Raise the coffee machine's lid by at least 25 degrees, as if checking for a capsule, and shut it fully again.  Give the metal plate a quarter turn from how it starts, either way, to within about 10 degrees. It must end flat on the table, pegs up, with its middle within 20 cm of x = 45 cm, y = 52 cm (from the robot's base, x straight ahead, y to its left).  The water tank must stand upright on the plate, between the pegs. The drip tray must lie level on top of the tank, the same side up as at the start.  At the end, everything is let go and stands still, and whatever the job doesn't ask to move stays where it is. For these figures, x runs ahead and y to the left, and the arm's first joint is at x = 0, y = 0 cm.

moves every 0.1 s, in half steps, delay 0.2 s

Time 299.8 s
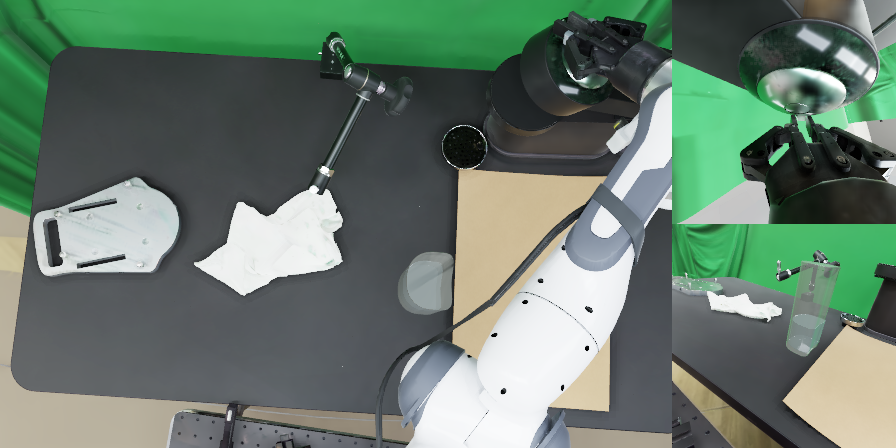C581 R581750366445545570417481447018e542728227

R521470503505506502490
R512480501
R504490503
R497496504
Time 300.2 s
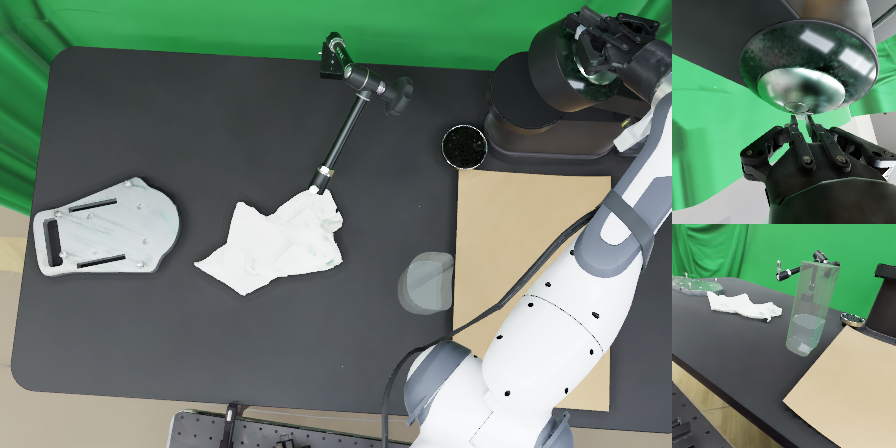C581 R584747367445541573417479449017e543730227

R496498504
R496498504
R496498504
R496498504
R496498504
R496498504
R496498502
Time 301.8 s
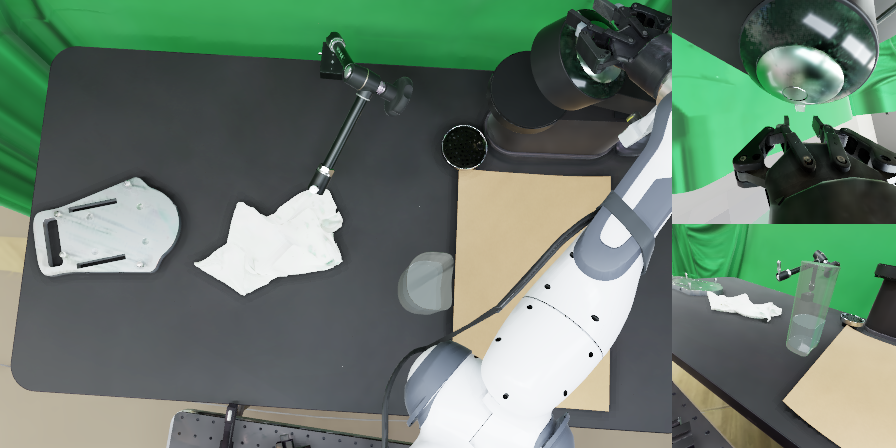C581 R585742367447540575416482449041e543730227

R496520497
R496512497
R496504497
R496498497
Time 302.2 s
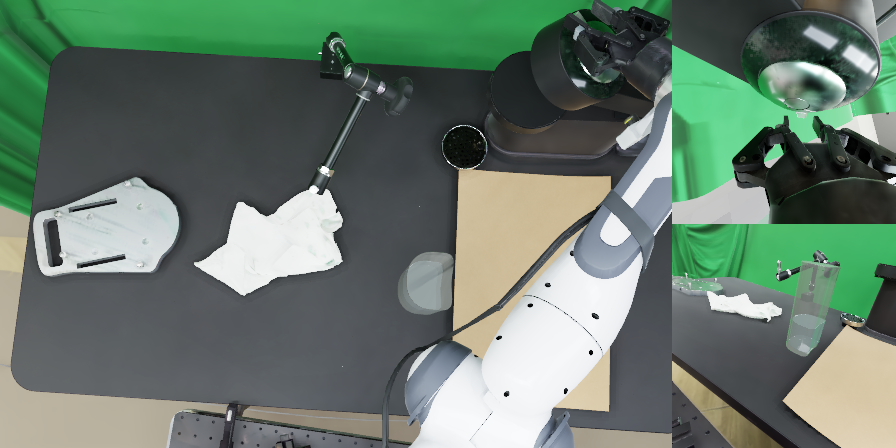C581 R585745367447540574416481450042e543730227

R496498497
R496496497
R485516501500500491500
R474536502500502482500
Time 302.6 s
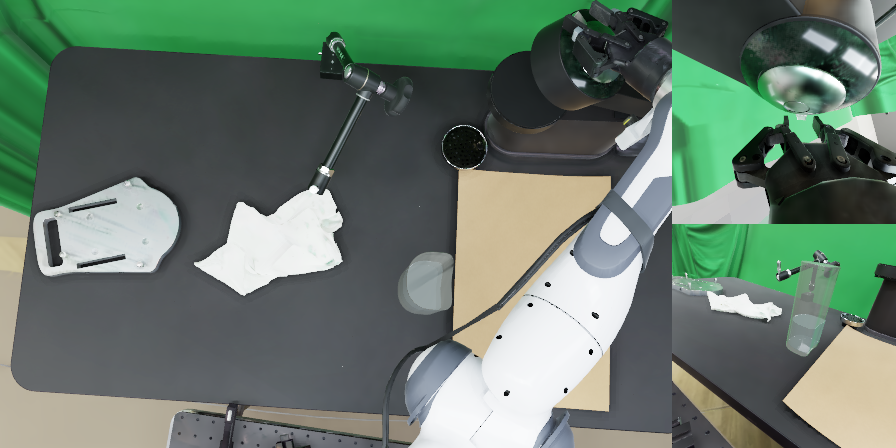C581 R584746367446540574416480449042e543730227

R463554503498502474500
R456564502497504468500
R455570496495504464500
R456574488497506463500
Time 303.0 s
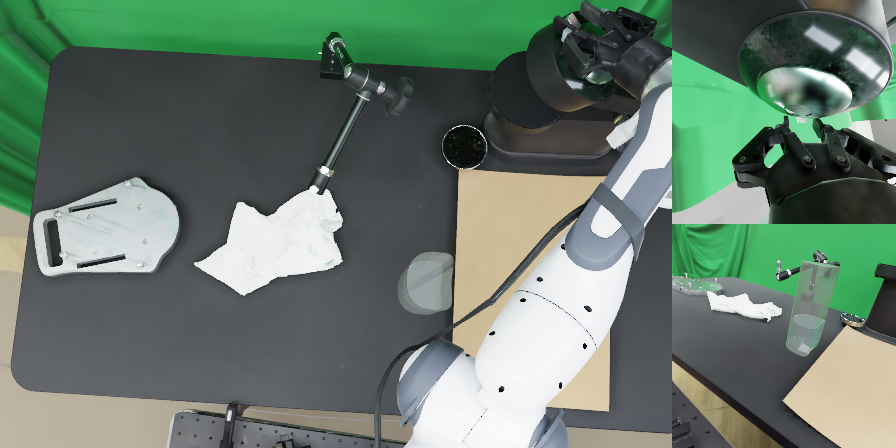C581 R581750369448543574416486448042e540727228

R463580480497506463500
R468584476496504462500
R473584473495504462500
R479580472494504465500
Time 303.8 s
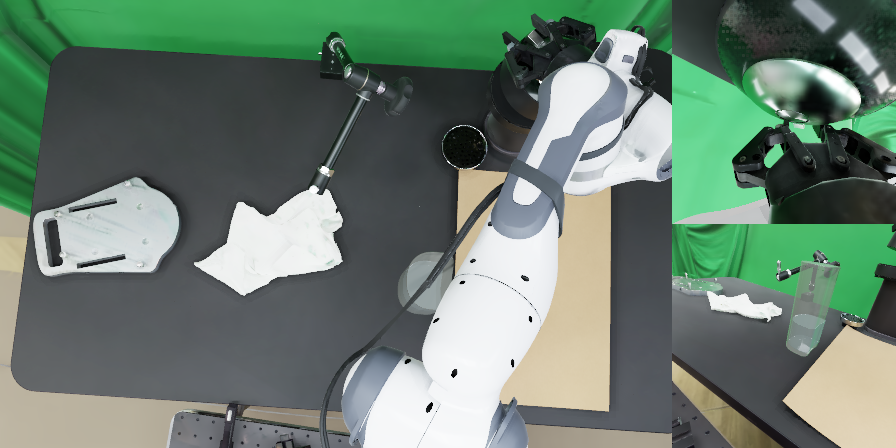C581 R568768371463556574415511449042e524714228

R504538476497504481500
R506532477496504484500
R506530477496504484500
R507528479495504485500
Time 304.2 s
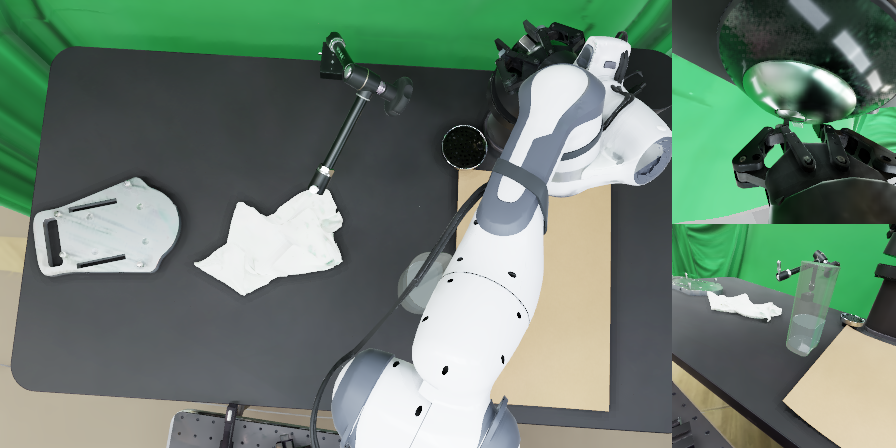C581 R567772371467559574416517449042e522712227

R507528479495504485500
R507528479496504487500
R508524480496504488500
R510518479497504490500
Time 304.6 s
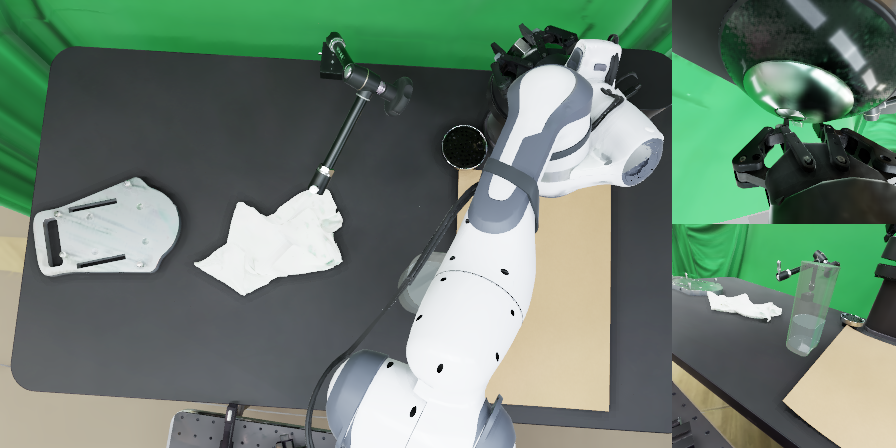C581 R566775371469560574417520449042e520711227

R511512481497504490500
R512508483498504492500
R512506483498504492500
R513506485498504492500
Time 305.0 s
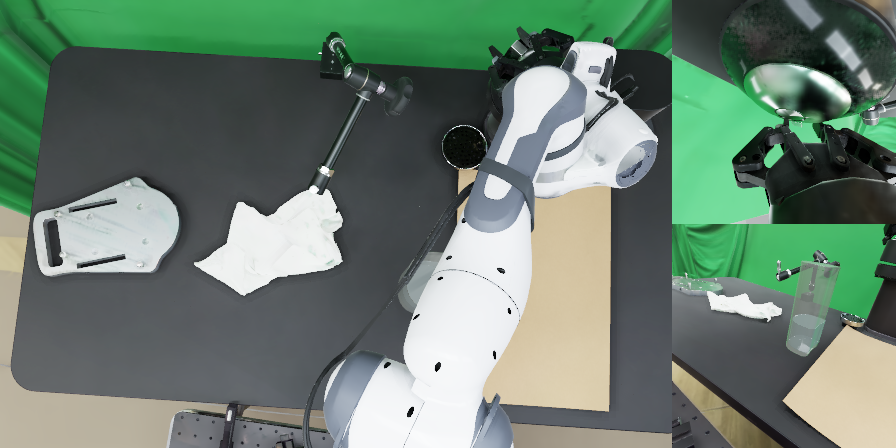C581 R566777370470561573417521449042e520711227

R513506485497504495500
R512506487497502495500
R513506489
R513506494
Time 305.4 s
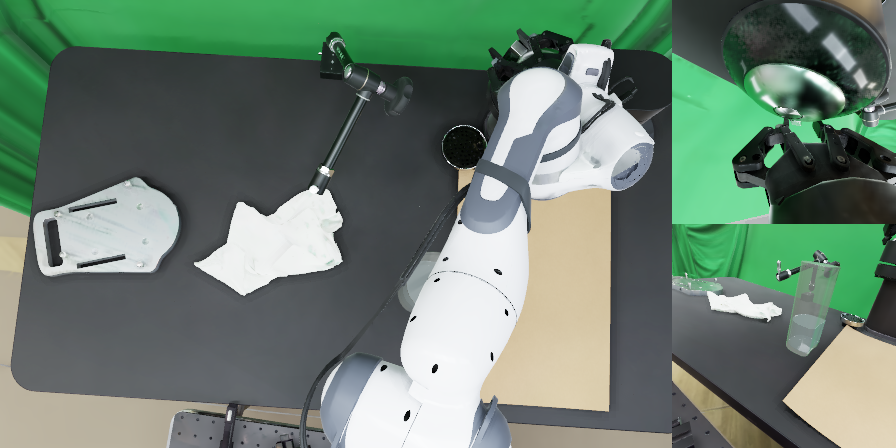C581 R566777369472562574417523449042e519710227

R512506496
R512506496
R512506496
R512506496
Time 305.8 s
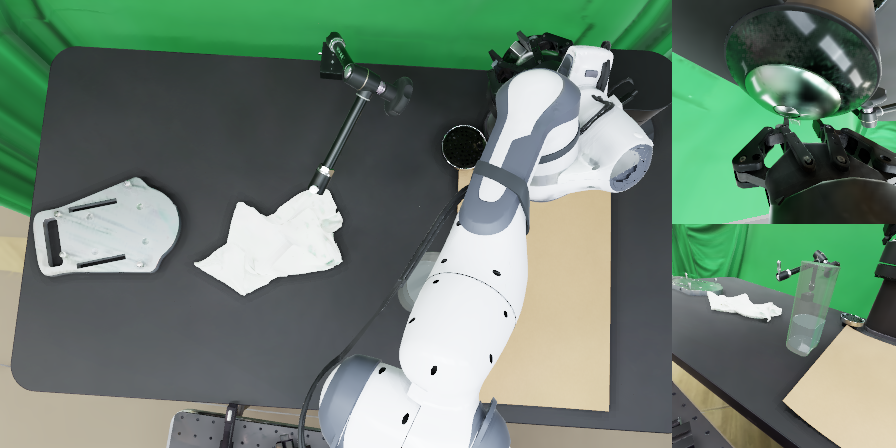C581 R566777368473562573417523449042e518709226

R512504496
R512504496
R513504498
R511504499
R511504499
R511504499
R513508498499504498500
R515512499500506496500
R515510499500506496500
R515508499
R517504498
R518502500
R518502500
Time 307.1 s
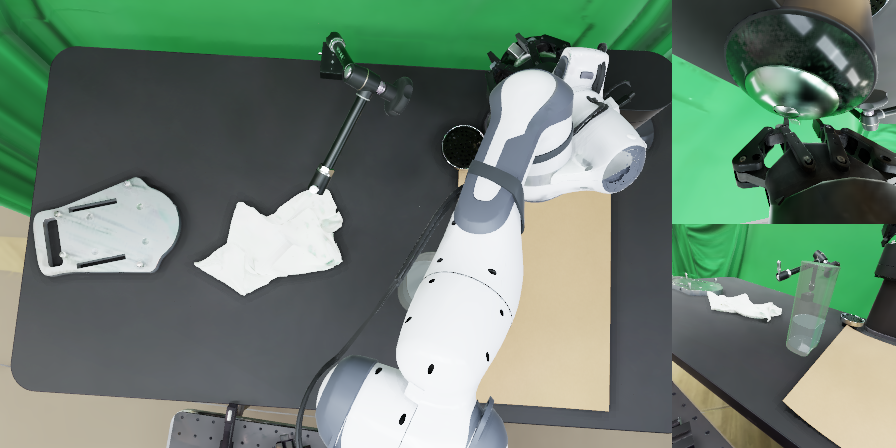C581 R565778368475563573417524450042e518709226

R518502500
R518502500
R518502500
R518502500
R518502500
R518502500
R518502500
R518502500
R514482502500502500494
R512462505500502500494
R487434504497504499500
R457412504496504502500
R394430493491506504500
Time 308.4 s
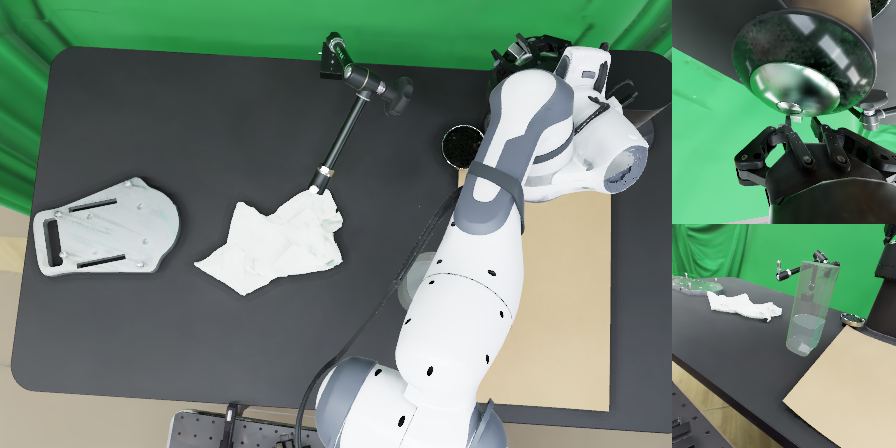C581 R566777368476563573417526451035e517708226

R340456480487506506500
R306490461483508506500
R294510447481510507500
R296518437479512508500
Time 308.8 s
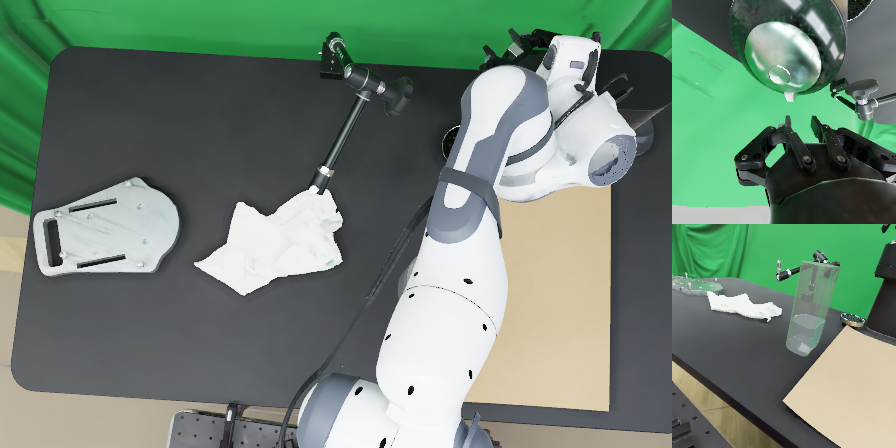C581 R558769366480568571416526452035e511702221

R302518431479512508500
R309514430479512508500
R311512431481512507500
R312514433481514507500
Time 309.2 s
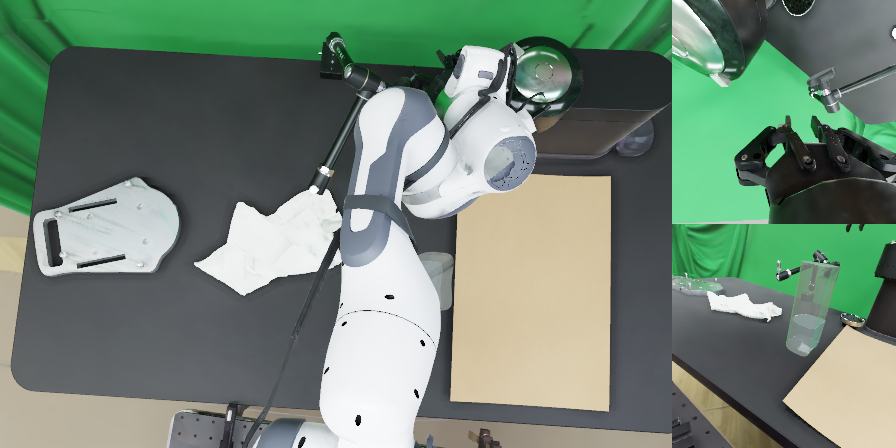C581 R530773358484575564415522453035e500694212

R313516435481514507500
R315520438481514507500
R318520441481514507500
R322524444483516506500
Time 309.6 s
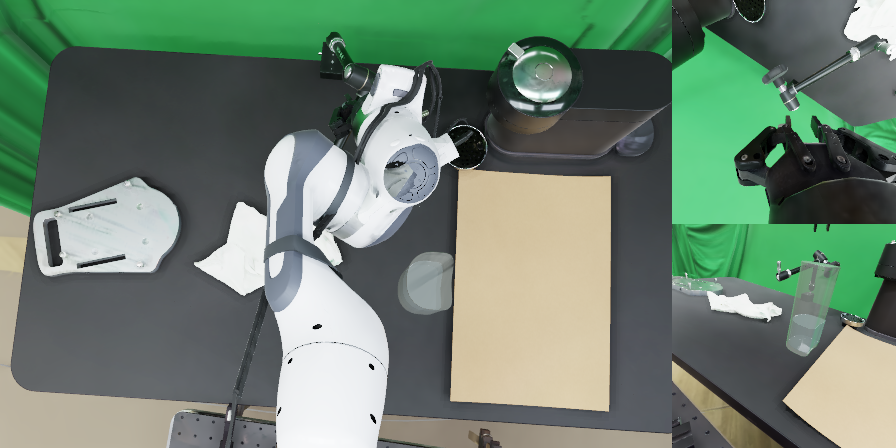C581 R507777349487581557413518454035e494689205

R323524446482516504500
R325528449482518504500
R324530452482518504500
R326534453480518505500
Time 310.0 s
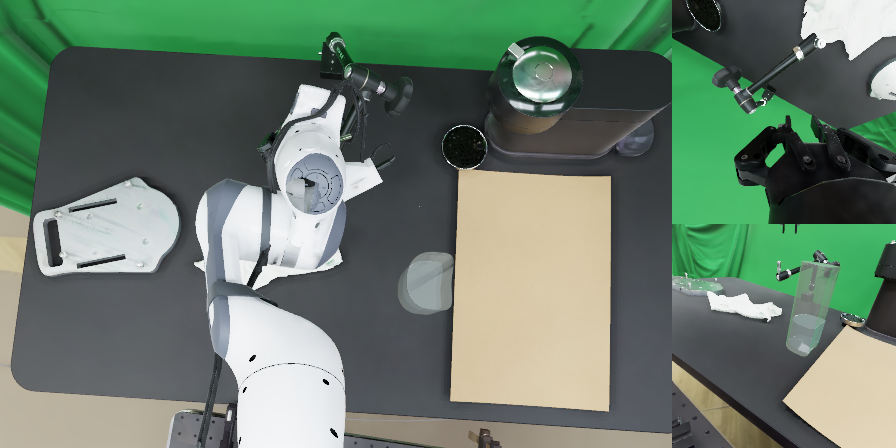C581 R478783338490587548411514457035e488687199

R327540455478518504500
R331546457477518503500
R332550464476518501500
R329554472477518498500
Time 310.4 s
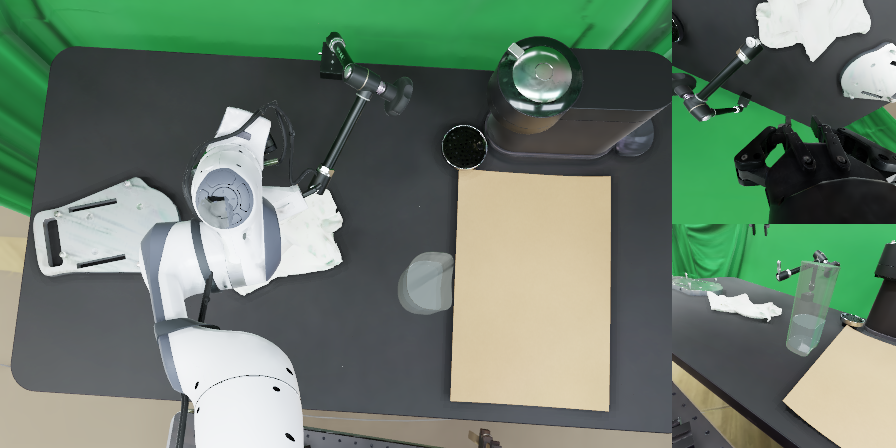C581 R453790328491591541409509460035e483687197

R325556476477520498500
R319558479476520496500e413556550
R317562478478520496500e411564554
R315564479478518496500
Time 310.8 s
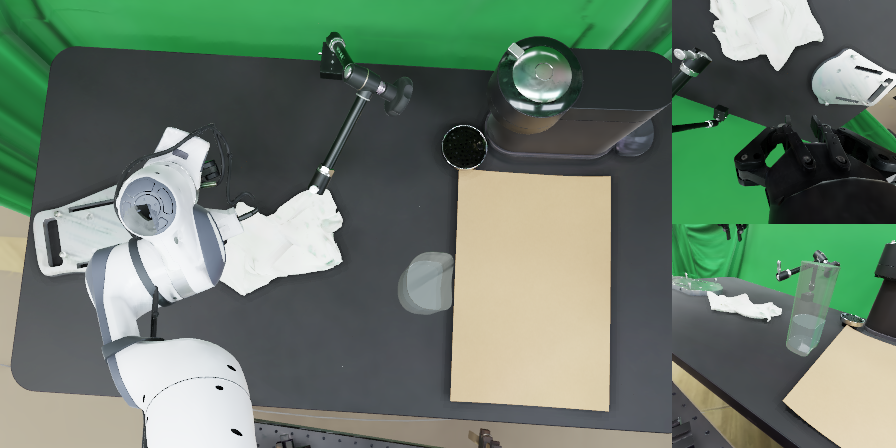C581 R433797319493594532407505464035e475689198

R318566480476520496500
R317566478476520496500
R311568476477520498500
R304570471475518499500
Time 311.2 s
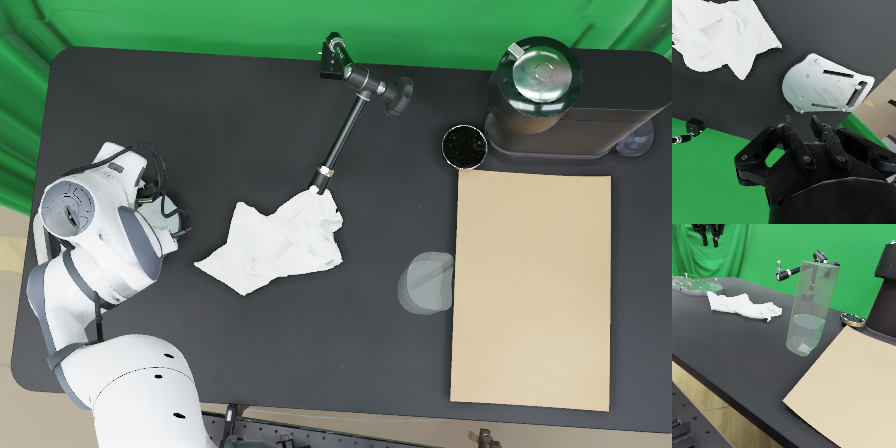C581 R410807311496597523405504468035e465696202

R301572465474518502500
R307578467476518501500
R312582469479518502500
R329588472483514502500
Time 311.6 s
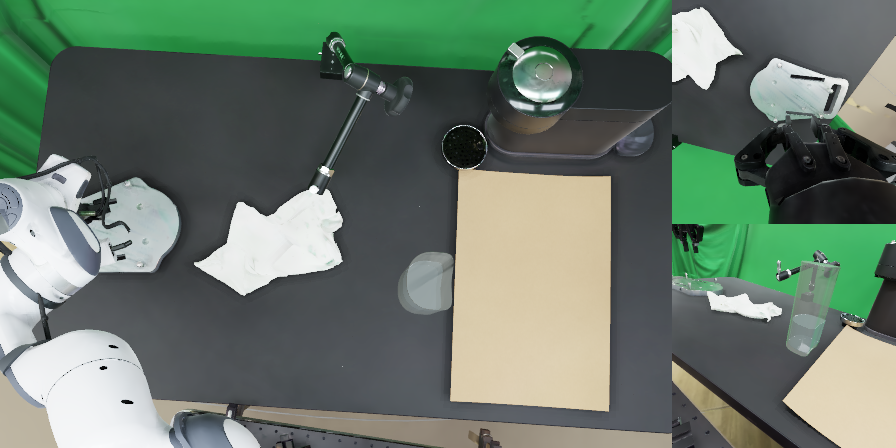C581 R384817304500599512404503473035e452709207

R341590472486512503500
R369578476488512504500
R392564480489510505500
R424540487491510504500
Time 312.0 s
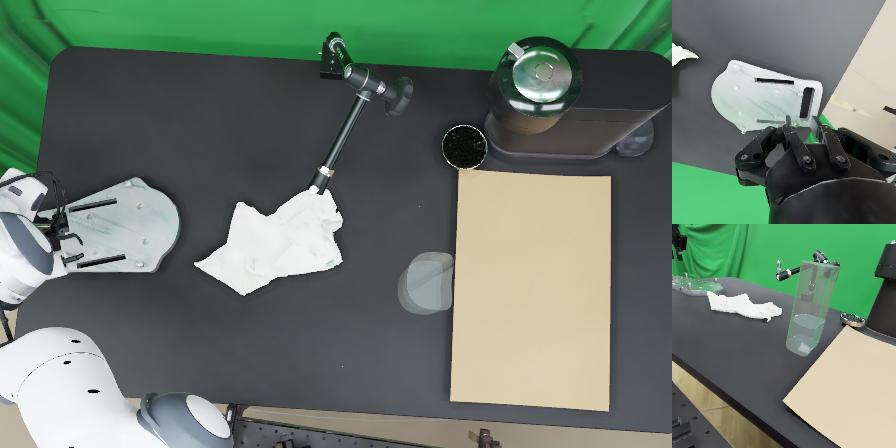C581 R365828299501600508403503476035e442724211

R445520489491510504500
R459506489489510505500
R465500488489510505500
R469500487489510505500
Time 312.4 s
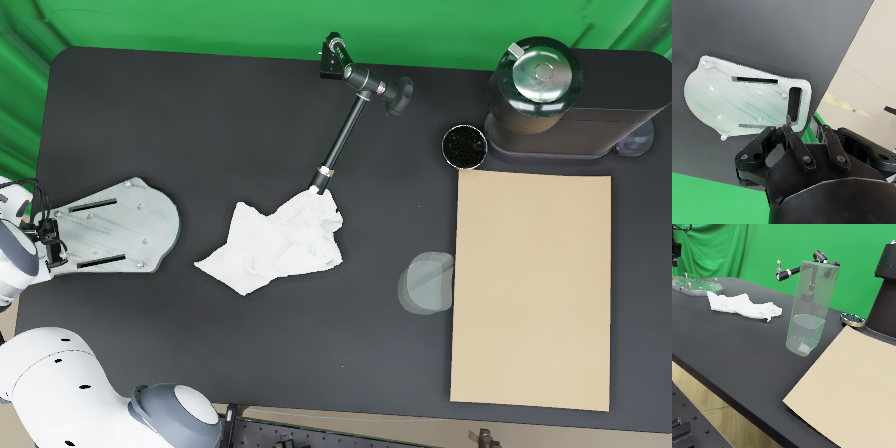C581 R357835299502600508403503476035e438733213

R470502486489510505500
R470500490492506506500
R470492499496504506500
R471480505
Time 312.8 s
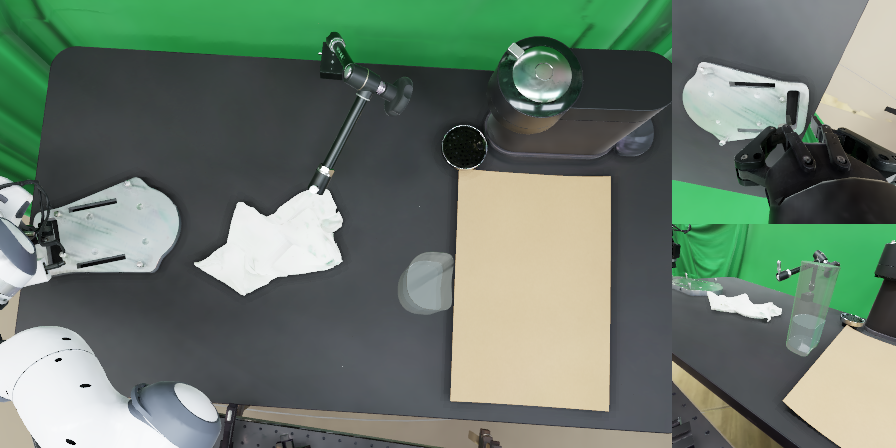C581 R357836298502600505402503479035e437735213

R478472509
R483474506
R493482504
R500494500
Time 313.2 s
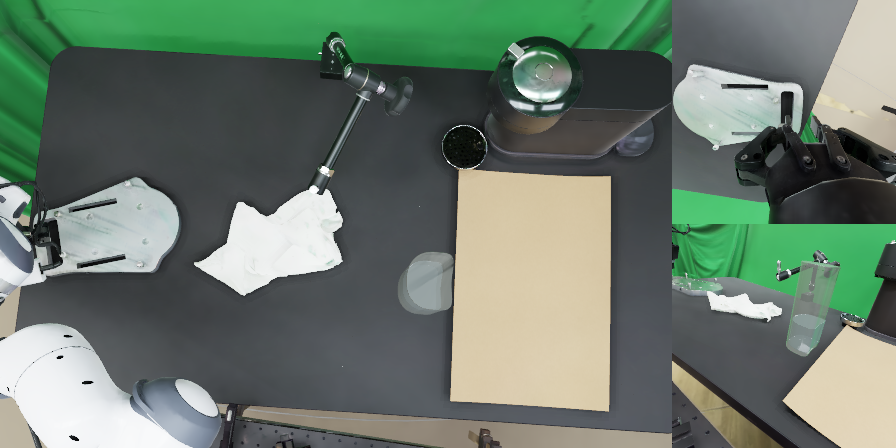C581 R354836297500600503402501481035e437738214

R504500498
R505502497
R505502497
R505502497
R505502497
R505502497
R504502498
hold
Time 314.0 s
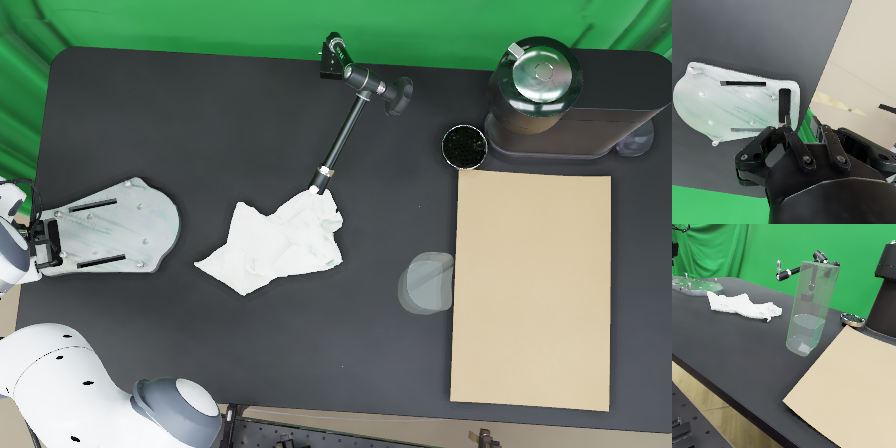C581 R353835298499600503402500481035e437738215

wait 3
R501516502
R500538504
R499554507
R496562511
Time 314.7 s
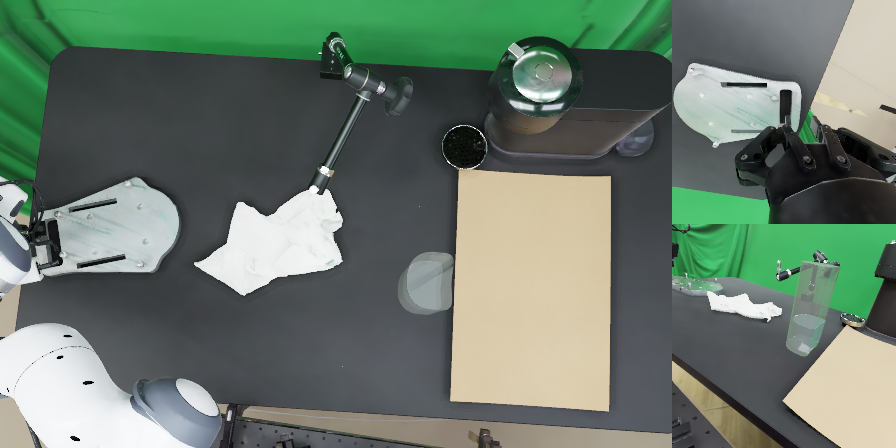C581 R353836297500600503402500481035e437739215

R494554514
R491548513
R489540514
R487534513
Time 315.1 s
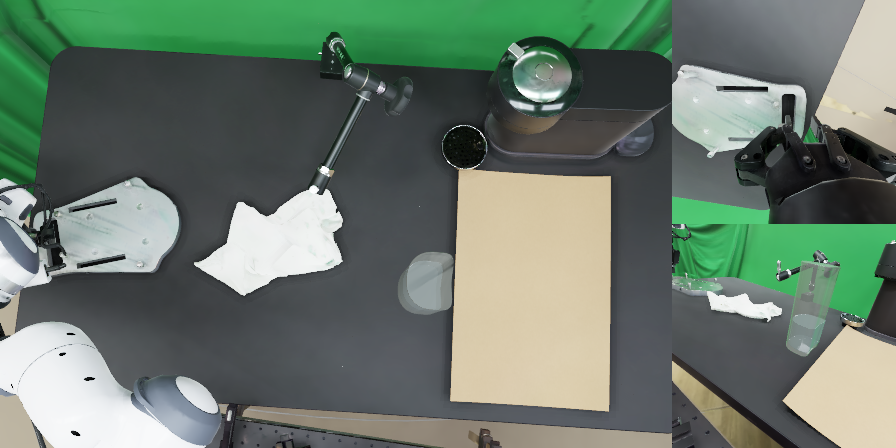C581 R355843297501600502402501481035e436741215

R485526514
R485524514
R483524515
R483526515
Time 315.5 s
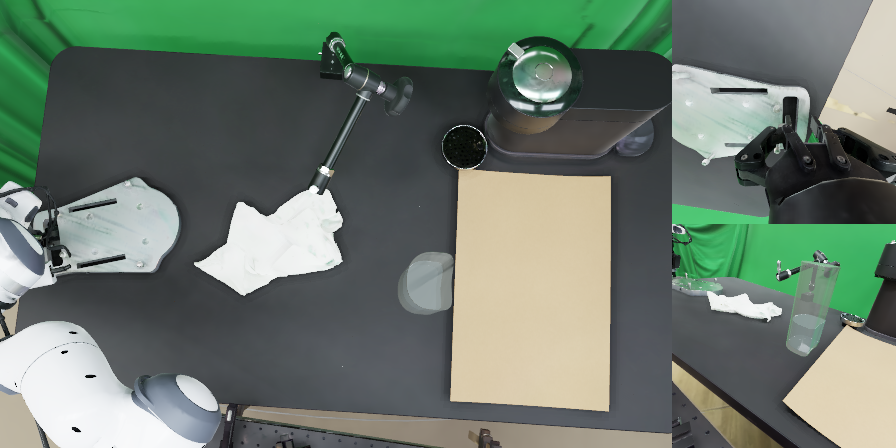C581 R355847297501600502402502481035e436743216

R484528517
R484526517
R484520517
R481514516
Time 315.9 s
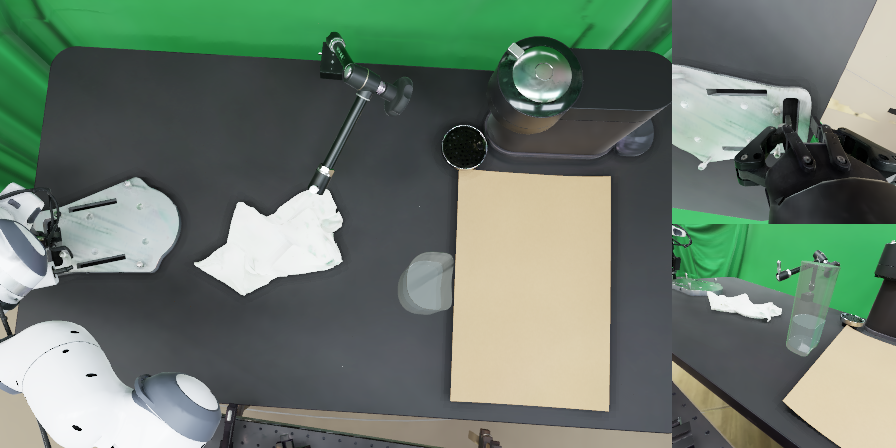C581 R356849296501600502402502481035e436744216

R481510516
R481508516
R483508515
R485508514
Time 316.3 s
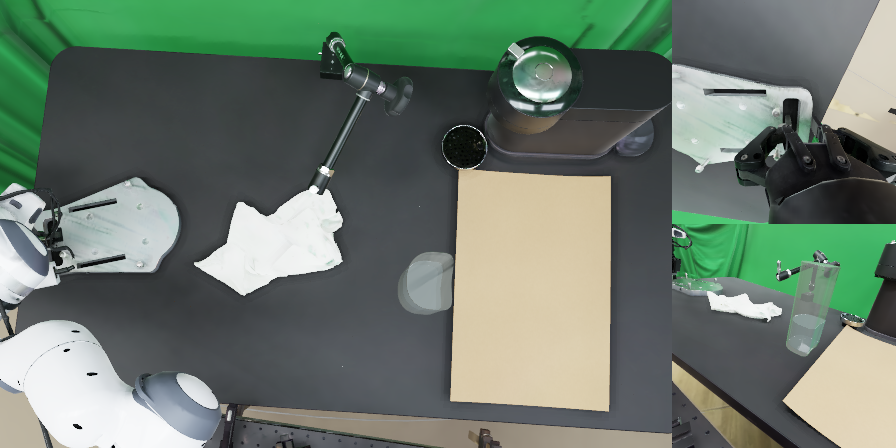C581 R355850297501600502402502481035e436746216

R487506511
R490502507
R495498503
R497496499
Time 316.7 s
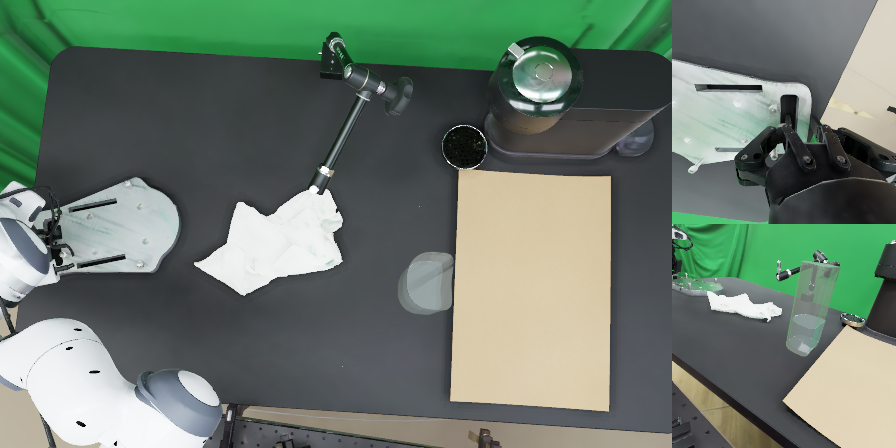C581 R354852298500600503402501481035e436748217

R501494497
R503496496
R503498496
R503498496
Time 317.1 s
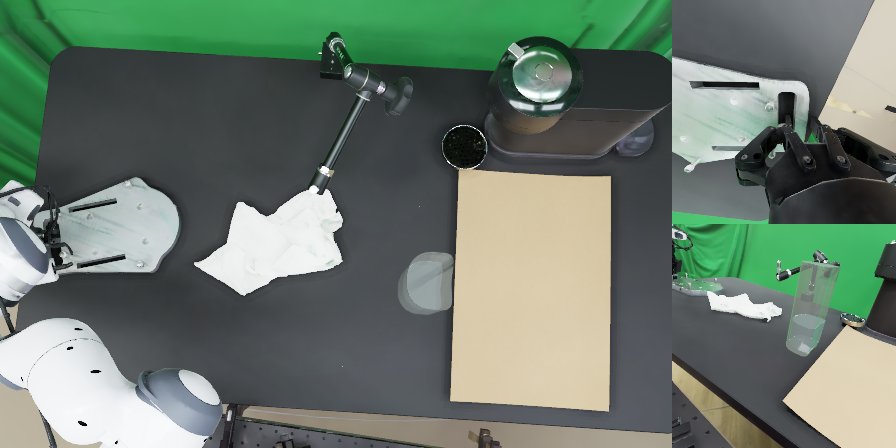C581 R353852299499600503402500481035e436749217

R503498496
R503498496
R503498496
R503498496
R503498496499502498464
R503498496499502498464
R503498496499502498467
R503498496499502498476
R503498496499502498479
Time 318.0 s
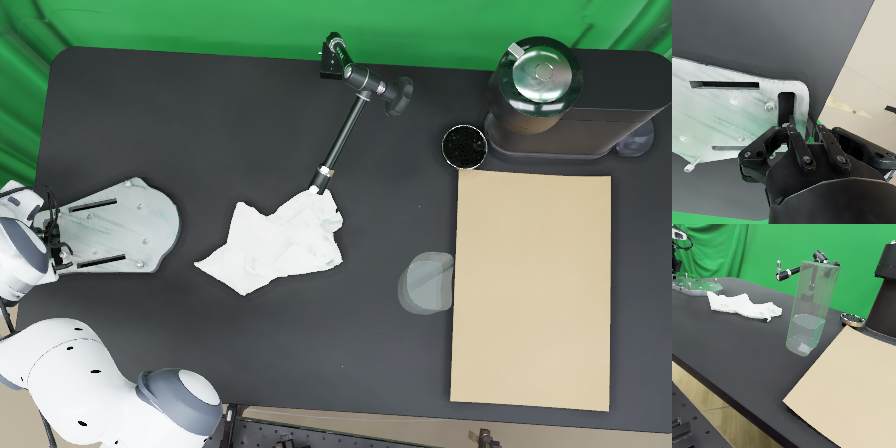C581 R353852299499600503402500480022e436749217

R503498496499502498479
R503498496499502498479
R503498496
R503498496
R503498496
R503498496
R503498496
R503498496
R503490492498496501490
R500484487500490504490
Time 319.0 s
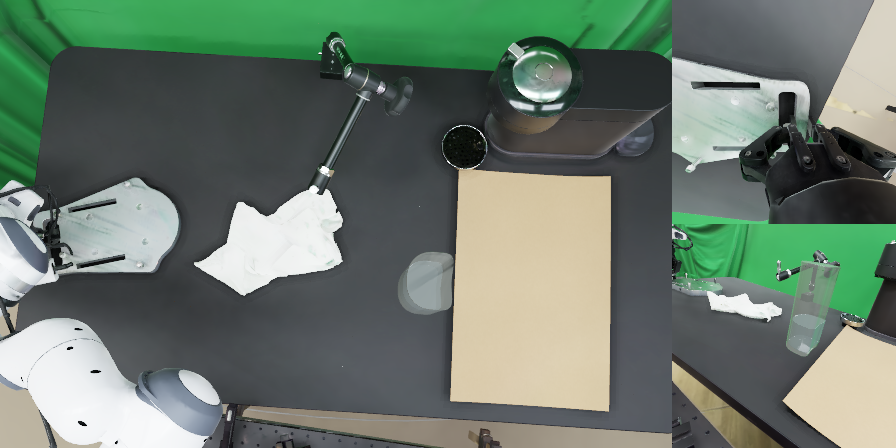C581 R353852299499600503402500481021e436749217

R505482470500478504490
R508480458499468507490
R512480445501458506490
R518480437502452508490
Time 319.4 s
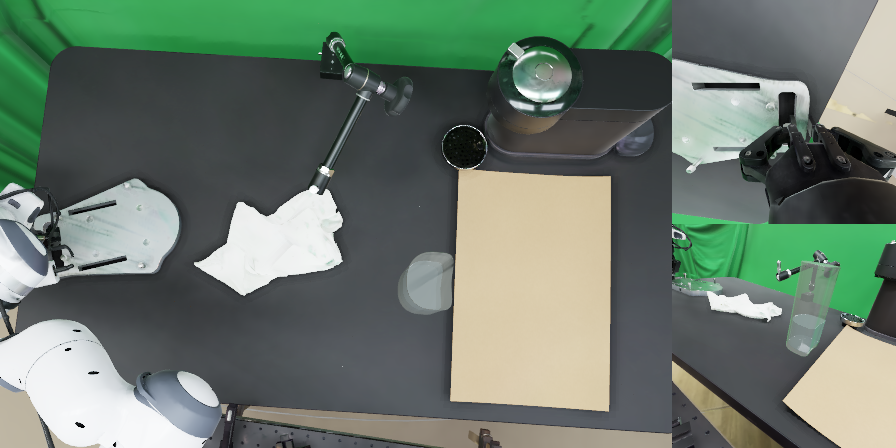C581 R354852296500600502403500478021e436746216

R525480434504446507490
R532480435505444506490
R540480437505442506490
R545480442507440505490
